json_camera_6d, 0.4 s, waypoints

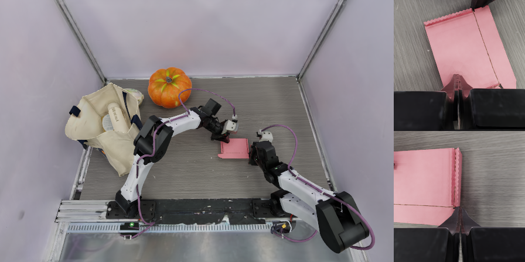R 252 108 1007, -11 -34 93, 99 6 13, 0. L 147 47 1029, 79 51 35, -32 82 -47, 0. Camera 962, -2 -50 -87
{"right": {"position": [0.252, 0.108, 1.007], "rotation": [0.099, -0.938, -0.332, 0.989, 0.057, 0.135], "gripper": 0.000}, "left": {"position": [0.147, 0.047, 1.029], "rotation": [0.529, -0.260, -0.808, -0.320, 0.821, -0.474], "gripper": 0.000}}

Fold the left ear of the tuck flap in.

{"right": {"position": [0.252, 0.117, 1.012], "rotation": [0.104, -0.940, -0.325, 0.988, 0.061, 0.140], "gripper": 0.000}, "left": {"position": [0.144, 0.049, 1.031], "rotation": [0.547, -0.264, -0.795, -0.313, 0.816, -0.486], "gripper": 0.000}}
